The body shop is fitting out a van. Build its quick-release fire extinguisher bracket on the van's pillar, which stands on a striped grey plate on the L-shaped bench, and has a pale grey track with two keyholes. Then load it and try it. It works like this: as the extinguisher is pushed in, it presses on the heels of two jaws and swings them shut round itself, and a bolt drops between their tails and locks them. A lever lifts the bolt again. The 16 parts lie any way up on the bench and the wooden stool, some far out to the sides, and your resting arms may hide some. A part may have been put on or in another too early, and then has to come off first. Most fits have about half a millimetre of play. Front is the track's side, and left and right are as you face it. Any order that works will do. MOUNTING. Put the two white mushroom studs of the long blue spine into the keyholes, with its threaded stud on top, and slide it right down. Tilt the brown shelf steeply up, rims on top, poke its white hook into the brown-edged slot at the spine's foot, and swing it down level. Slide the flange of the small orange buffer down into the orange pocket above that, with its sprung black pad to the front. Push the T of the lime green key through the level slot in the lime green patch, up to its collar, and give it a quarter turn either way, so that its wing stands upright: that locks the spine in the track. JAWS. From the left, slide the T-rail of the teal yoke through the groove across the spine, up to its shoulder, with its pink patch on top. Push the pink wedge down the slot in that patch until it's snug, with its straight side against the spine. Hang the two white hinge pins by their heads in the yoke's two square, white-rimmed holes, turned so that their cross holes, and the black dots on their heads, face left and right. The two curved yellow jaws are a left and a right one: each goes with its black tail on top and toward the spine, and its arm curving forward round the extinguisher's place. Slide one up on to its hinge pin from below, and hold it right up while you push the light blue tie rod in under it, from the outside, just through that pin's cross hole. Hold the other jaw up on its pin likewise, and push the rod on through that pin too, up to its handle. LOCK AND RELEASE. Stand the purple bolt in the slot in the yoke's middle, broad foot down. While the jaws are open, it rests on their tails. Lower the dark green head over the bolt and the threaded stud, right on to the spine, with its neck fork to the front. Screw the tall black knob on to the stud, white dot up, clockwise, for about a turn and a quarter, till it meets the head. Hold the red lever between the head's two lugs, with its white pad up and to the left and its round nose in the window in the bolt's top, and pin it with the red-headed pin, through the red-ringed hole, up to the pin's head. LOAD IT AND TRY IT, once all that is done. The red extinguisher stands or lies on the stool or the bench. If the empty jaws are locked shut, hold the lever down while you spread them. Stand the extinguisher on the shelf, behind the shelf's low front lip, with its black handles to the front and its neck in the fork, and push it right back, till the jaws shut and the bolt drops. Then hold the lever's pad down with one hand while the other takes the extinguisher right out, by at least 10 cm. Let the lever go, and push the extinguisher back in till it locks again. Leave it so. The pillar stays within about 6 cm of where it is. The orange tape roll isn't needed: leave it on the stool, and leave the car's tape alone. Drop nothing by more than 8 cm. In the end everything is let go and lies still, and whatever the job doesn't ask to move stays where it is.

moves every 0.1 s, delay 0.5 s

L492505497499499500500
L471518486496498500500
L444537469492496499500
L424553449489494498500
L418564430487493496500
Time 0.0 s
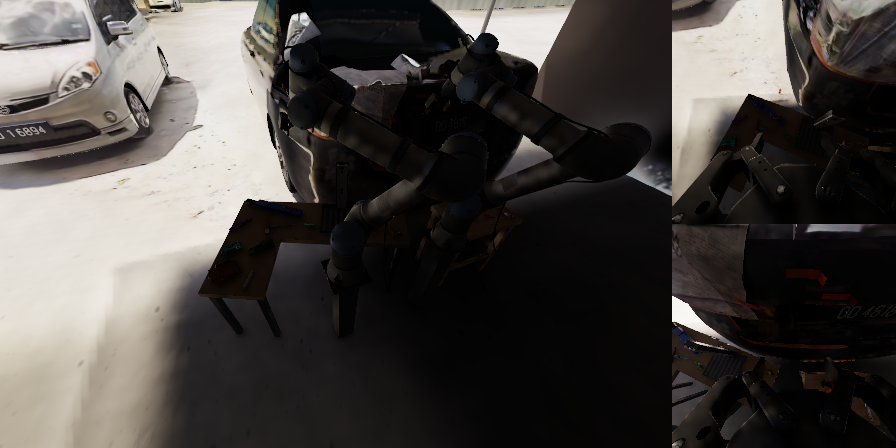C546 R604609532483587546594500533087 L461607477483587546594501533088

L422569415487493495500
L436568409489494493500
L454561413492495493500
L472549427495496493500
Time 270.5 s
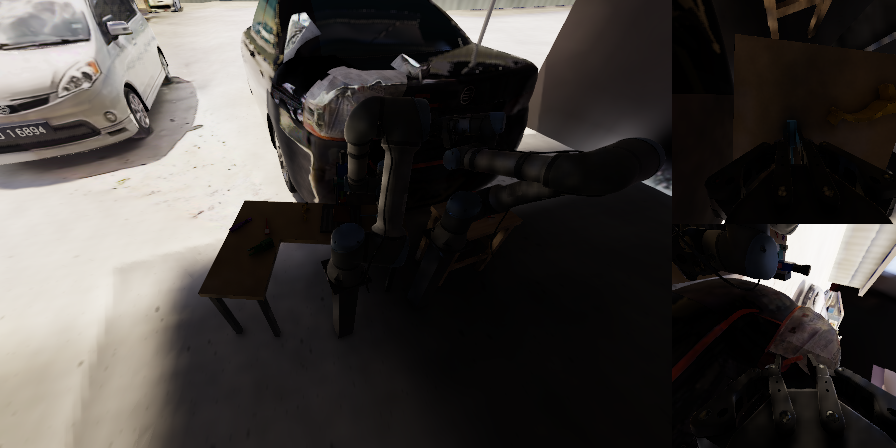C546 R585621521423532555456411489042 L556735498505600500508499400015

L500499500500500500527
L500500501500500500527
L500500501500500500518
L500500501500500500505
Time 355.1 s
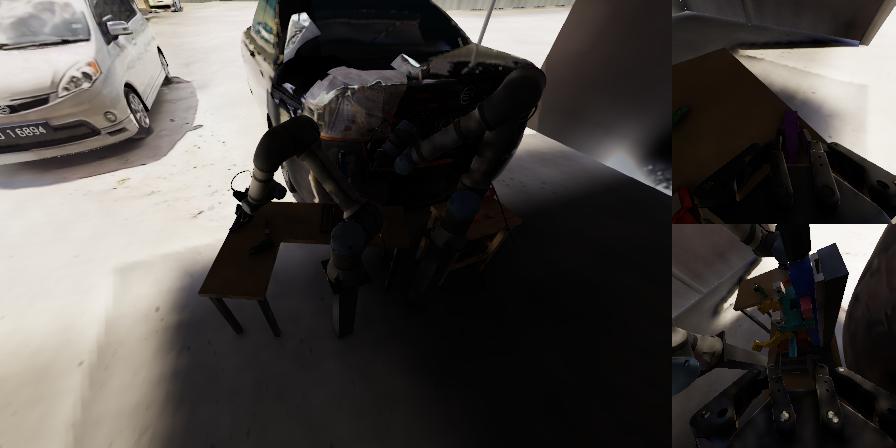C546 R527679498440576475502532595042 L365735478451571449428499569035

L500500500500500500466
L500500500500500500480
L500500500500500500480
L500500500500500500480
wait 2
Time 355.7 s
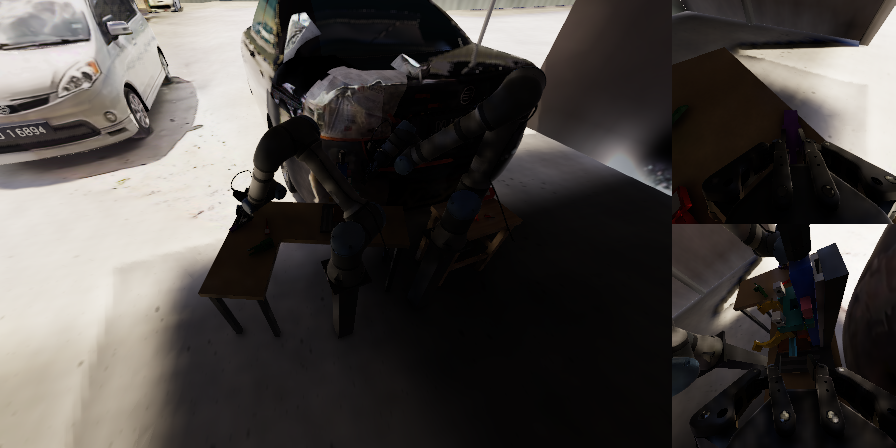C546 R527679498440576475502532595042 L365735478451571449428499569021

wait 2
L500488500
L500476500
L500465500
L500465501
L500477501
L500489501
L499498500
L499498500
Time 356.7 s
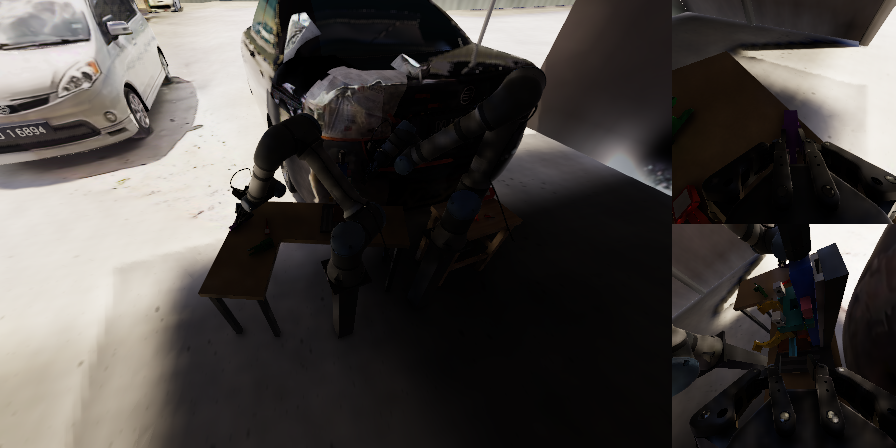C546 R527679498440576475502532595042 L365730478451571449428499569021

hold
hold
hold
hold
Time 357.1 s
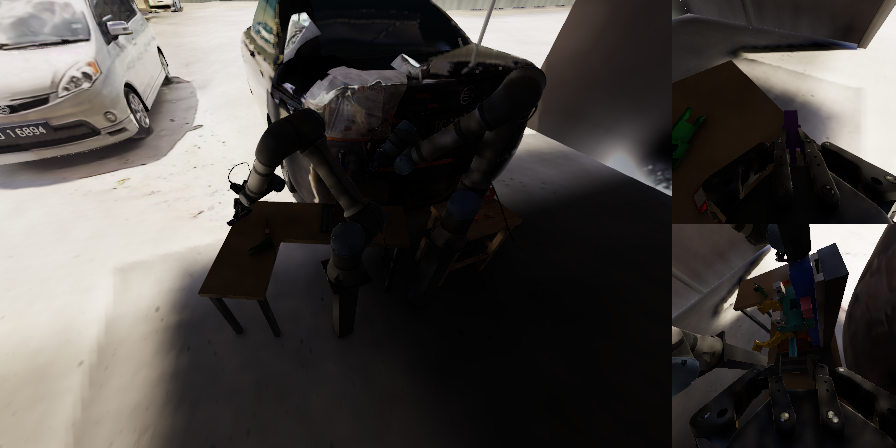C546 R527679498440576475502532595042 L365723478451571449428499569021

hold
L501497501
L506490504504499500490
L513480509508498500490
L522470514514497499490
L530460517517496498490
L539452519521495497490
L549446521524493496490
L560442521526493495490
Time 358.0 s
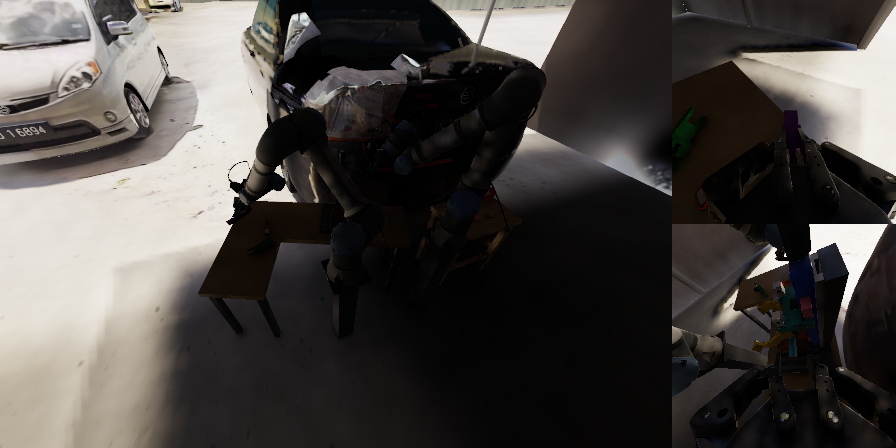C546 R527679498440576475502532595042 L366720479451572451427497569021

L570439520527492493490
L579438519528492492490
L586439517529491490490
L593442513529491489490
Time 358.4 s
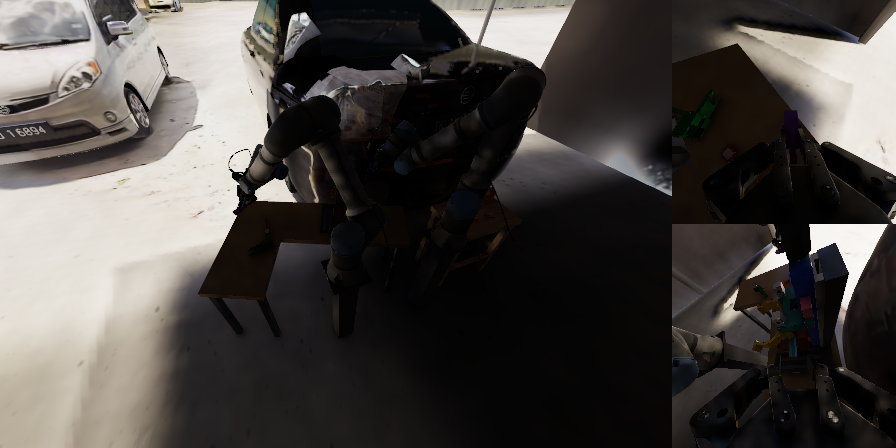C546 R527679498440576475502532595042 L377705485455583466423484562021

L597446510528492487490
L599451507526493486490
L598456504525493485490
L594461501522494485490
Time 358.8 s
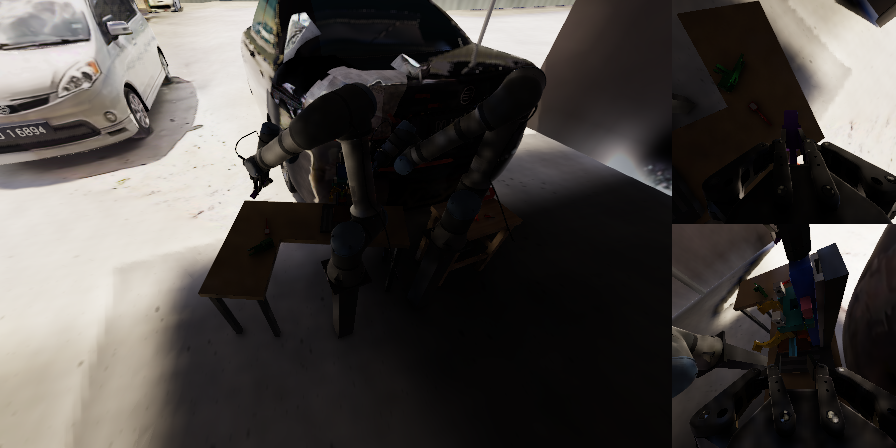C546 R527679498440576475502532595042 L403683492465593493416472546021

L588467499520495486490
L579473498517496487490
L568480496515497488490
L555485496512498489490
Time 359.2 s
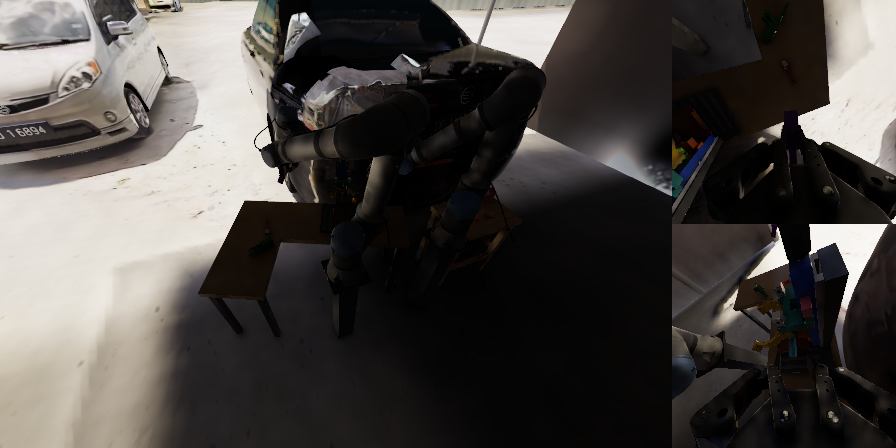C546 R527679498440576475502532595042 L437663496479595523408473527021

L541490497509499491490
L525494498505499494490
L511498499502499498490
L503500500
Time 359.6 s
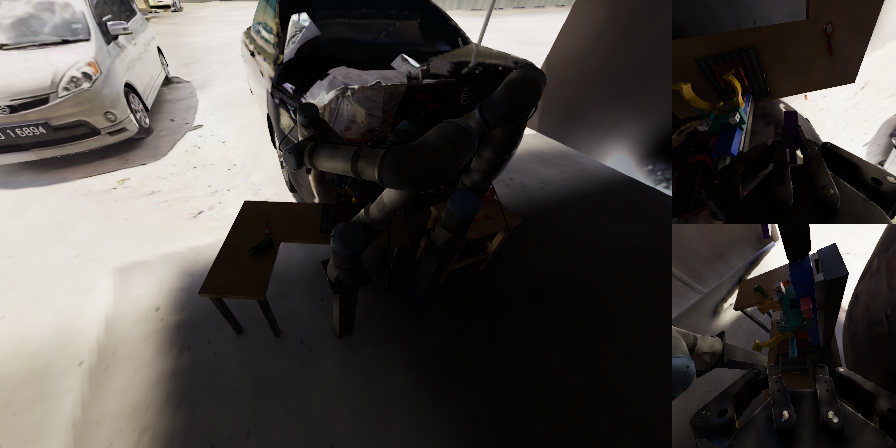C546 R527679498440576475502532595042 L468651496493589545403484516021

hold
hold
hold
L505504501501500498490
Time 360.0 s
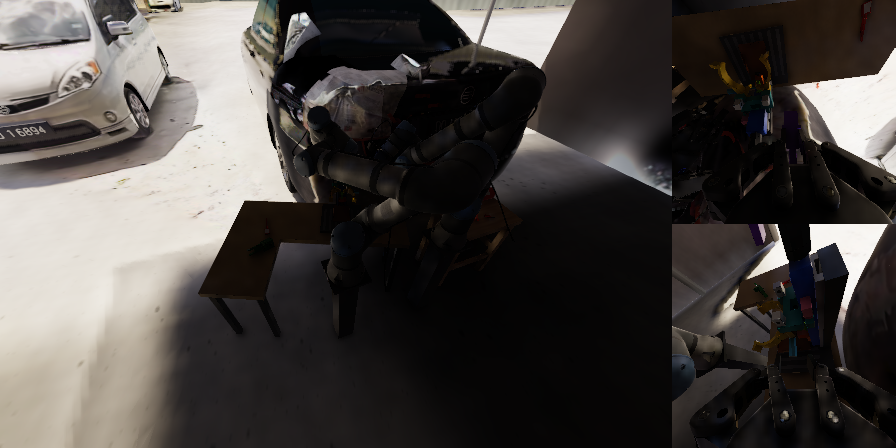C546 R527679498440576475502532595042 L482647495500584555401492513021

L510507502503499498490
L515509502504498497490
L515508502505498498490
L515508502504499498490
L515508502505499498490
